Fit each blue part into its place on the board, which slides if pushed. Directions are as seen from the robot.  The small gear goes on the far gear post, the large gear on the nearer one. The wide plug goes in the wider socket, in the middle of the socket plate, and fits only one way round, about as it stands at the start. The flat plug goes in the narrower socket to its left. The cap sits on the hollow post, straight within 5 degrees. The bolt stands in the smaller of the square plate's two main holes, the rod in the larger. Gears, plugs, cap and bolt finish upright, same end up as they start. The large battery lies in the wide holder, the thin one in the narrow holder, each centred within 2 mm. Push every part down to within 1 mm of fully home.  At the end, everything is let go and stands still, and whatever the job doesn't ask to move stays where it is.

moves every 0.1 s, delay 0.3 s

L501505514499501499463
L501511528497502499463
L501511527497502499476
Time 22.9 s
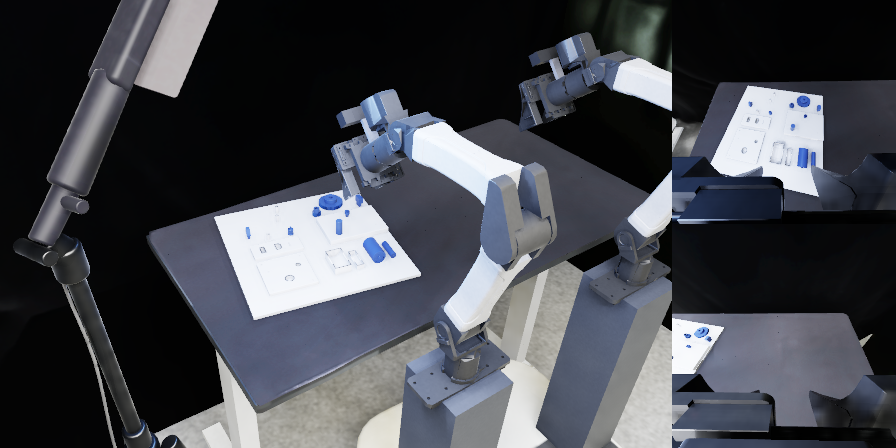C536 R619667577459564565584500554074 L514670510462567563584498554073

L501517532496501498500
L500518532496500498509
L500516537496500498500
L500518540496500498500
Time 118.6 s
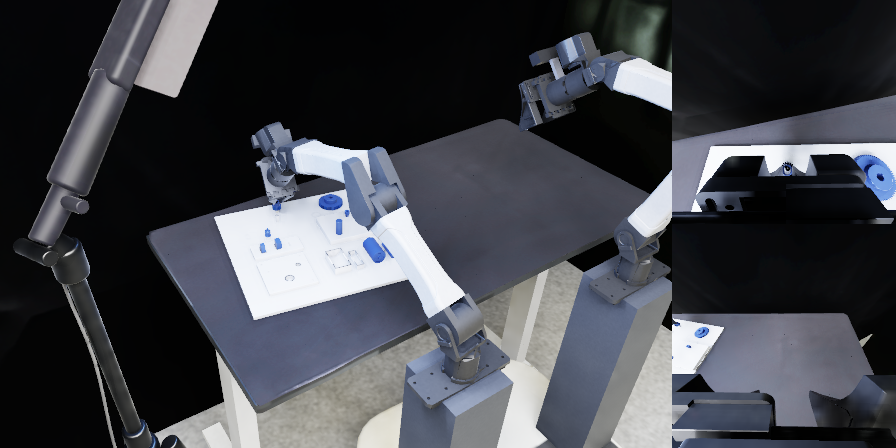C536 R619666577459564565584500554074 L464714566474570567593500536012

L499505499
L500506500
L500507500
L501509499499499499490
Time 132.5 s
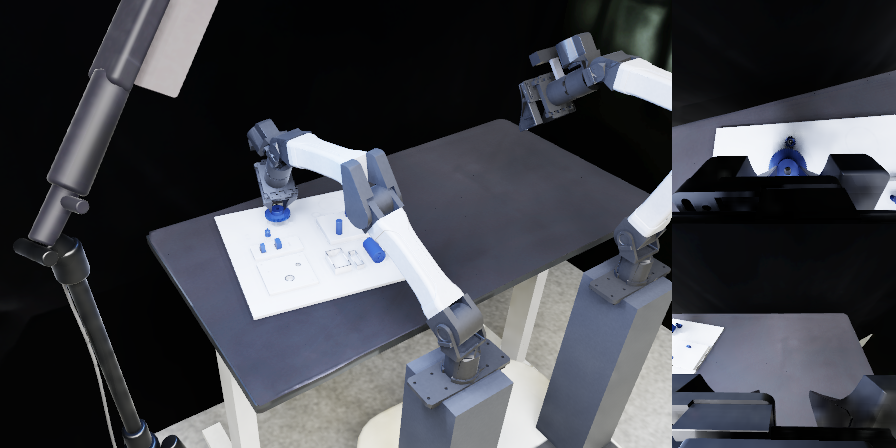C536 R619666577459564565584500554074 L466713555482580558595499531029

L499505502
L499505501
L499505502
L499505501
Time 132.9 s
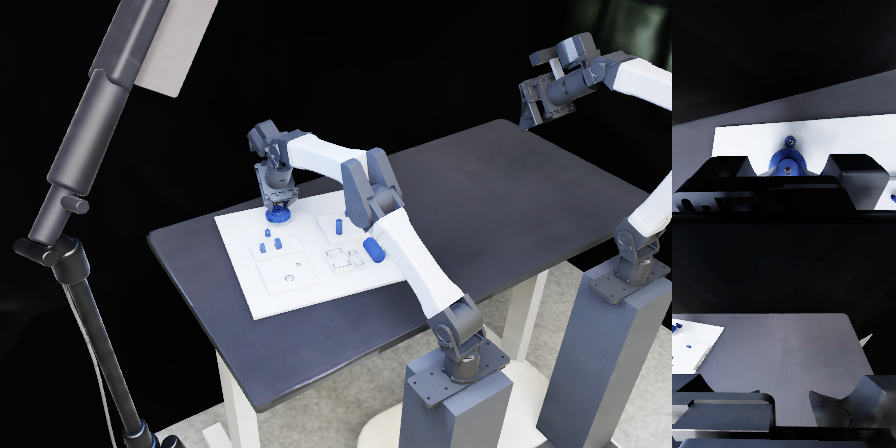C536 R619666577459564565584500554074 L466713555482580558595499531029

L499505501
L500504500
L500504500
L500504499
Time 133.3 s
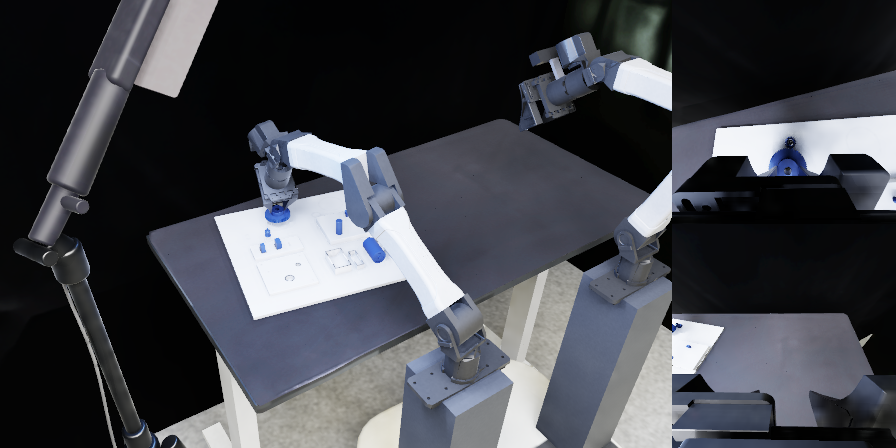C536 R619666577459564565584500554074 L465713556481579559595500531029

L500503499
L500503499
L500502499
L500502499
L500502499
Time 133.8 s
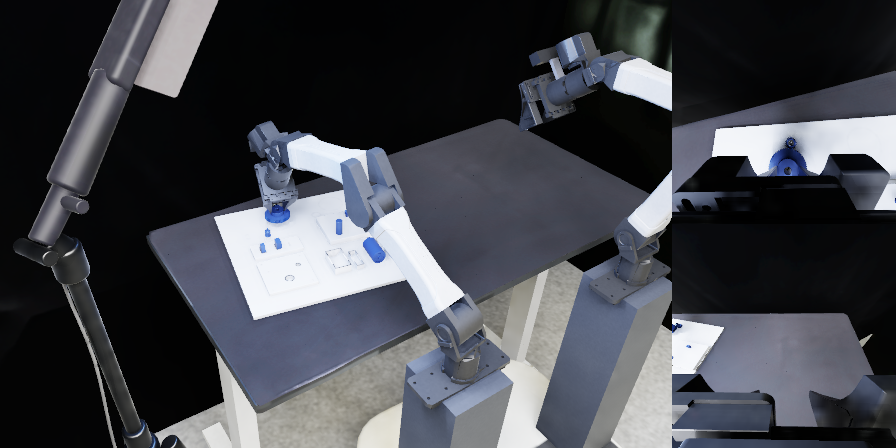C536 R619666577459564565584500554074 L465713556481579559595500531029

L501502499
L501502500
L500502499
hold
L500502499
L501502500
L500502500
L500502499
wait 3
L501504500
L501506501499498500490
L501507501499497500490
L500508500499495500490
L499508499500494499490
L499508499500493499490
L500507499500493500490
L500505499499493500490
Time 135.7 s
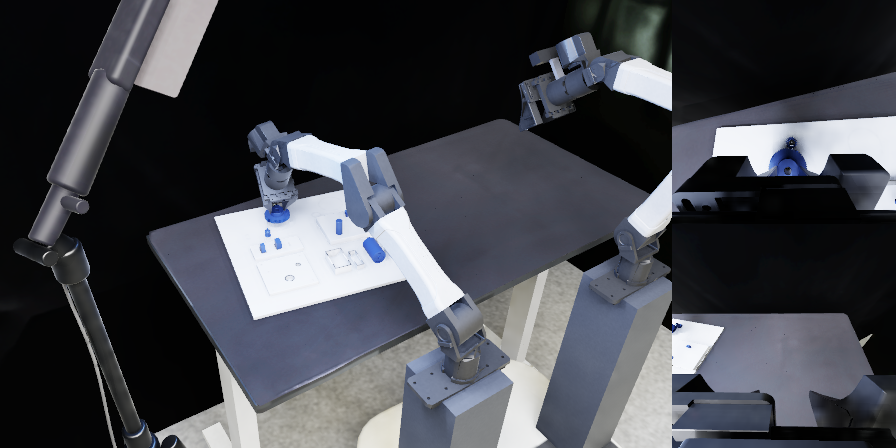C536 R619666577459564565584500554074 L465713556480579558594499533029

L500504499499493501490
L500501499500492501490
L500503499500492501490
L500501499500492501490
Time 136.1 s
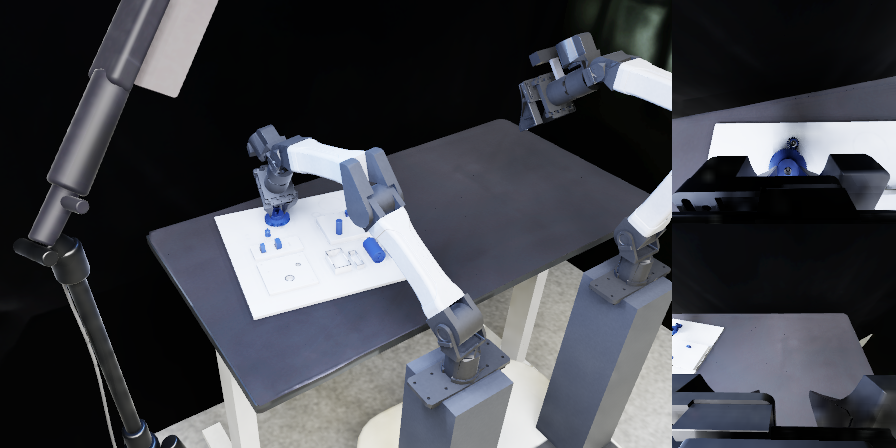C536 R619666577459564565584500554074 L465716556478579557593498538029

L501501499500494501490
L501503498500496501490
L502505497499497500490
L503508496498498499490
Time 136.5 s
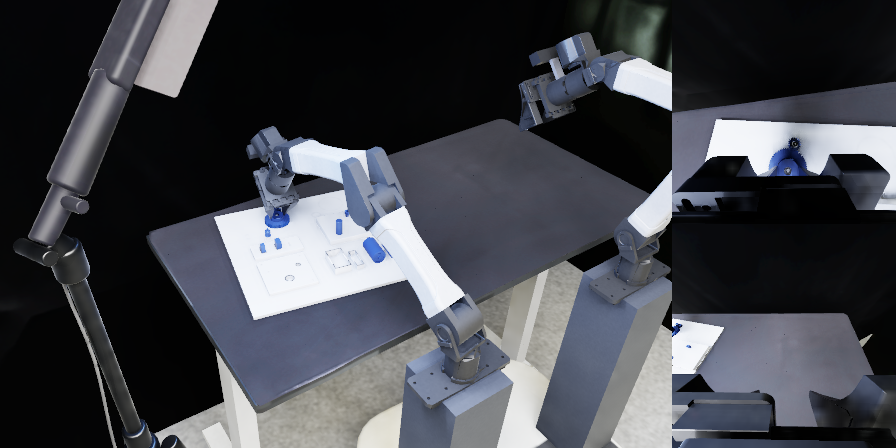C536 R619666577459564565584500554074 L465717556474579555590499543029

L504510494497498499490
L505513493497498498490
L505515492496498498490
L500500500500500500490
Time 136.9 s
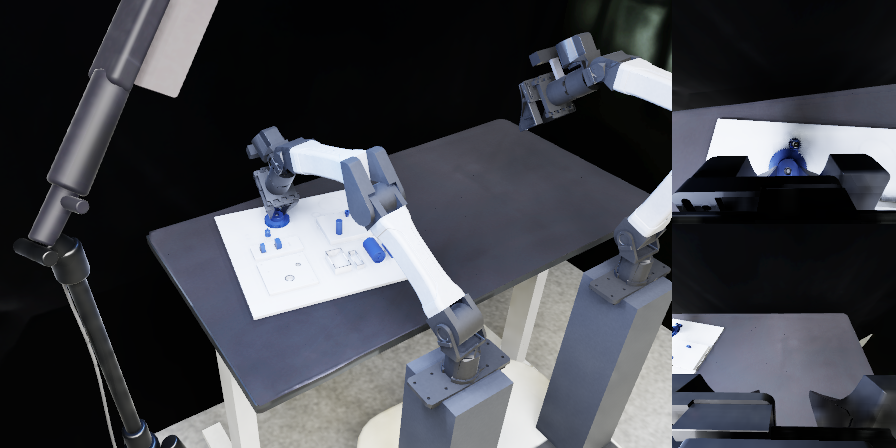C536 R619666577459564565584500554074 L465717556474579556590499544029

hold
hold
hold
hold
L500499500
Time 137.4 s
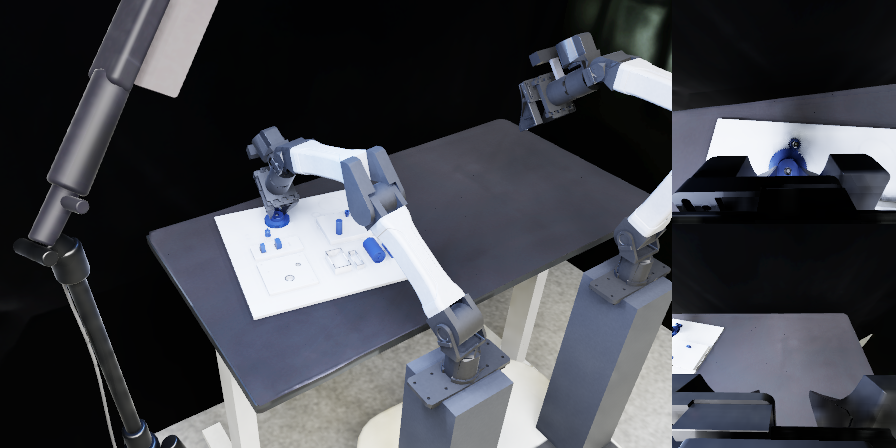C536 R619666577459564565584500554074 L465717556474579556590499544029

L500498500500500500517
L499498500500500500517
L501484501499500500516
L502472501
L517466499497501499500
L535467496494503497500
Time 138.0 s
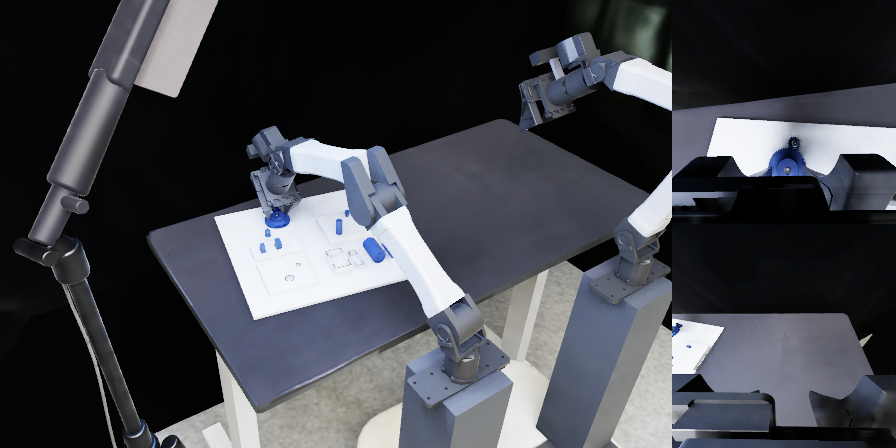C536 R619666577459564565584500554074 L465716556475580555590499544047

L550481493491503495492
L557481493492503496492
L555476495495502498500
L550475495497501499500
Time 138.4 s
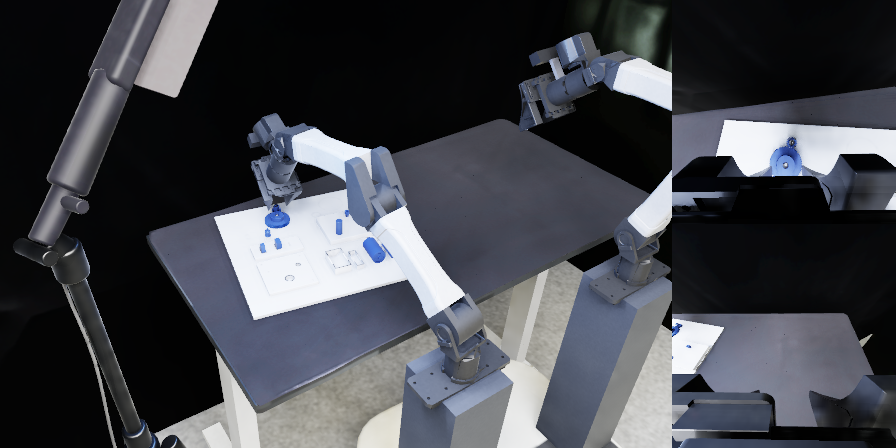C536 R619666577459564565584500554074 L470711555477583550591500542040

L544476496498500500500
L542481495498500500500
L543485495497500500500
L544487496497500499500
